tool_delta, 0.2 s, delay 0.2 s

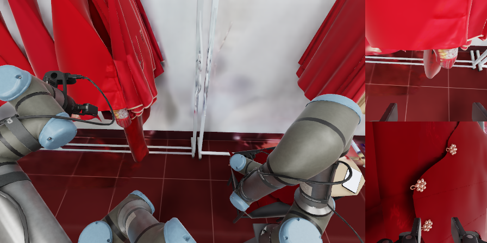R 428 1024 407, 64 77 8, 76 -64 9, 41. L -377 517 454, -2 87 49, 100 1 2, 88. Camera 1106, -2 78 62, 100 2 0

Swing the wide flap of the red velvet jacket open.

R500484531500500500500
